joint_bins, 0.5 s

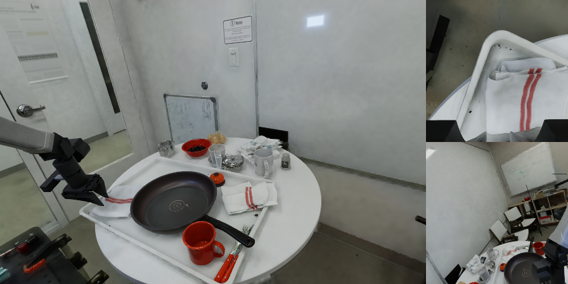R joints 33 116 75 -38 1 -85, 365 180 91, 17 9 -98, 87 45 19, 32. Camera 138 -528 550, 71 56 -43, 57 -81 -12

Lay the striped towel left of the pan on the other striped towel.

130 129 95 179 130 130 124
